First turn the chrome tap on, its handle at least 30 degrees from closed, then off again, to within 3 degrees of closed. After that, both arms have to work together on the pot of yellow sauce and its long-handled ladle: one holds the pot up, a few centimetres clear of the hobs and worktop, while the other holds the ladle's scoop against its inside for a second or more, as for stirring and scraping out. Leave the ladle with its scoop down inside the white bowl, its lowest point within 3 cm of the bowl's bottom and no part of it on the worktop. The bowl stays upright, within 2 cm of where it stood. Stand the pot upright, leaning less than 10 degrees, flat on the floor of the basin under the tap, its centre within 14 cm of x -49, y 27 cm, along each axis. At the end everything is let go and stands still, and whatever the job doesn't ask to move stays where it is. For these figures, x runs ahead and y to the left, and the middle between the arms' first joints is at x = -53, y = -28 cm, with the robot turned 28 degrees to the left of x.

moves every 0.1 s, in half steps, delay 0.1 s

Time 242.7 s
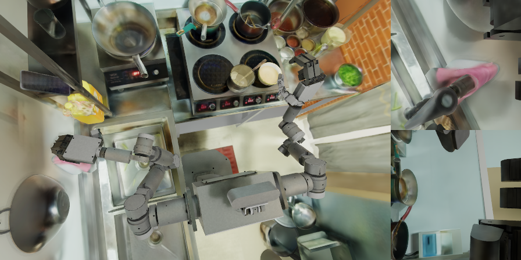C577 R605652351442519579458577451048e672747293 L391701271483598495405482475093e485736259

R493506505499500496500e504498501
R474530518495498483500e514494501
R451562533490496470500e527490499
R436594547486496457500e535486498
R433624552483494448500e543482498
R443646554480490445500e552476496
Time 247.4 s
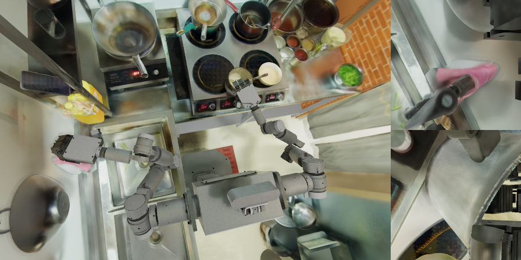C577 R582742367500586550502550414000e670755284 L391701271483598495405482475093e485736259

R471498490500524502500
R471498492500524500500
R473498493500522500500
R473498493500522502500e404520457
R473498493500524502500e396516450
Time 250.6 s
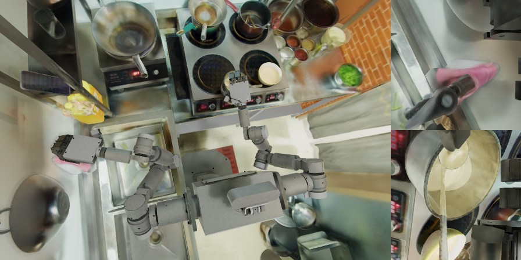C577 R572721364516586548475551417048e625757276 L391701271483598495405482475093e485736259

R500488500e487496495
R498496500
hold
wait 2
R500498502e500500500
R503492507504500503500e504500503
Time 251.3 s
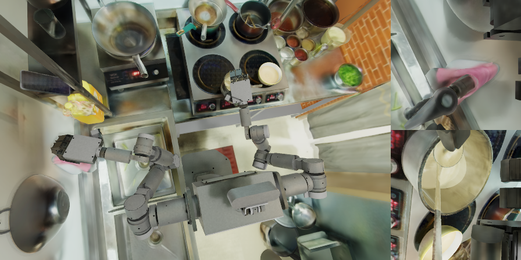C577 R572719364515586548474551418048e624756277 L391701271483598495405482475093e485736259

R508484514507498505500e509502504
R512476521511498506500e515504505
R516466523517498509500e519504506
R519458526520496510500e523506506
R521450528522494510500e527506507
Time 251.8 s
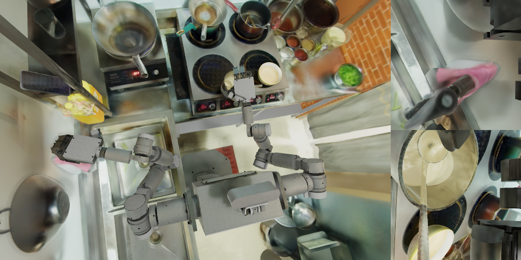C577 R575712369507581558473558423048e628757278 L391701271483598495405482475093e485736259

R523444527527492509500e531506508
R526438523529492508500e535506509
R529434518529490506500e537504509
R528432511532486504500e539504509
R526432505532482502500e543504508
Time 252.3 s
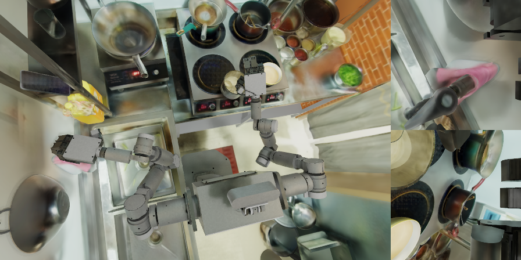C577 R580698374496566575474572436048e636758280 L391701271483598495405482475093e485736259

R523436496533482496500e545502511
R521440488532480492500e545500509
R518448481531480488500e547498509
R513458472527476485500e547498509
R512470470527478477500e548496507
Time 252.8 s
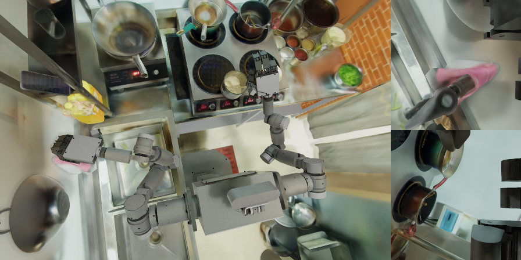C577 R586681371481541589491590457049e649759282 L391701271483598495405482475093e485736259

R507484465523476476500e546494507
R509500465520478469500e546494505
R509512463512478468500e546492505
R512526468511484463500e544490504
R516536470507484463500e542490504
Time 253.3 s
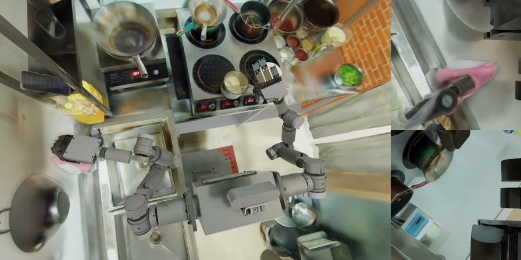C577 R588682362471534590524593472049e661757283 L391701271483598495405482475093e485736259

R519546473501486462500e540488504
R525552478499490461500e538488501
R530556483497492463500e535488500
R535558486495494464500e533490500
R539556489494498468500e529490499
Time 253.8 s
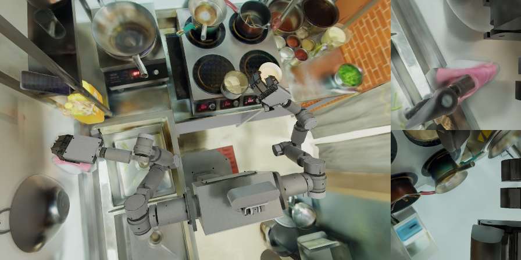C577 R595696356475546585556579474049e670754284 L391701271483598495405482475093e485736259

R538552491493500470500e527492499
R538546493493500474500e522490500
R536538495492502478500e518492499
R529530495493502482500e515494499
R523522496496502487500e511496498
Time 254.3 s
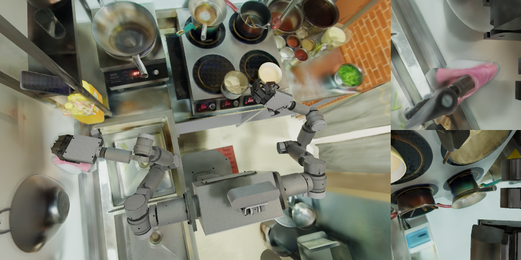C577 R603707354486555582571564469049e676752284 L391701271483598495405482475093e485736259

R513512498497502493500e506498499
R504504499e502500498
hold
hold
hold
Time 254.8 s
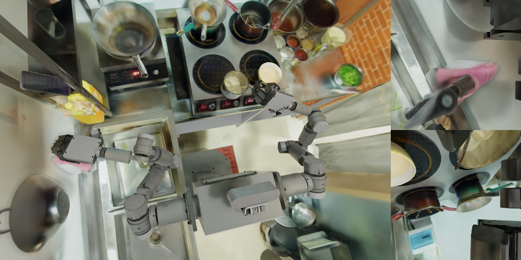C577 R606709353489557582573560468049e677751284 L391701271483598495405482475093e485736259

hold
L499496508502502500500e500498502
L502482531505506505500e500498502
L508460565508514512500e500496502
L516440597511520518500e502494502
L529422624516528523500e501492504
L552406646517536528500e499490504
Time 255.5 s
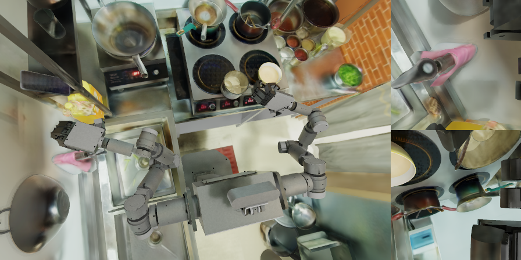C577 R606709353489557582573560468049e677751284 L394692288473596506404474485093e485735260

L580396668521542530500e501486506
L616390683523550531500e501486506
L654390686522558533500e499484508
L694398681520564534500e499484506
L732418670516570534500e499484506
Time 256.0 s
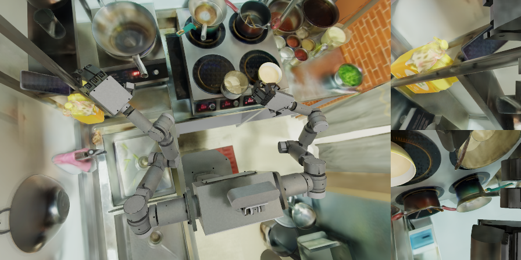C577 R606709353489557582573560468049e677751284 L430662340460580545419446524093e485731261

L766446652512574533500e497484507
L789480628506578532500e497484507
L801518600498578530500e497482507
L797560567489576528500e497482507
L780598537482572529500e497484506
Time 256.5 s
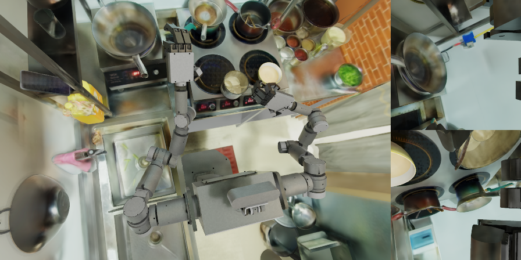C577 R606709353489557582573560468049e677751284 L498660370481570568463430562093e484727263

L752628511475568526500e497484506
L714650490470560527500e495486507
L674660472467554524500e495486505
L633664464465544522500e497488504
L597654459467536522500e495490503
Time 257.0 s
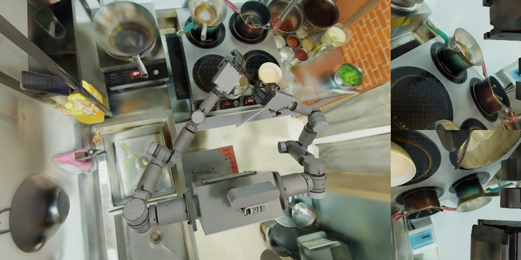C577 R606709353489557582573560468049e677751284 L557697369501585552520449583093e483724264

L567634460470528519500e495490505
L541610467475520516500e497492504
L523582474482514511500e498494502
L511546486489508506500e498496502
L503516494e500498500
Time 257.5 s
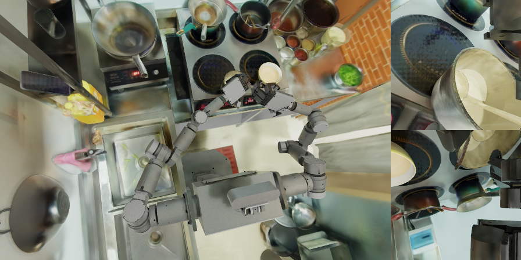C577 R606709353489557582573560468049e677751284 L571727360497595530544474586093e482722265

hold
hold
hold
hold
L502512502500500500460
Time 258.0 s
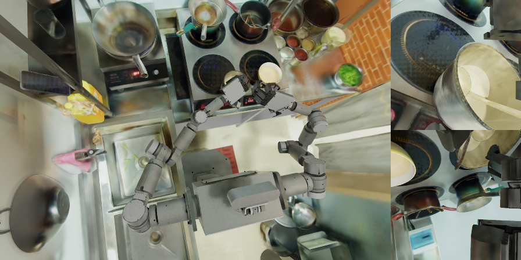C577 R606709353489557582573560468049e677751284 L571727360497595530544475586093e483722265

L502524502500500500460
L502530502500500500507
L502530502
L504528501
L504526503
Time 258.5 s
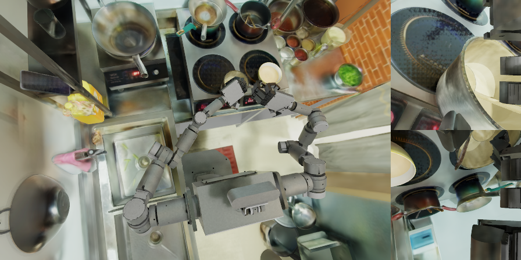C577 R606709353489557582573560468049e677751284 L571733361496595531544474586049e486724263

L502524502
L502516500
L502514500498500500490
L500516500498500500490
L500516500500500500505
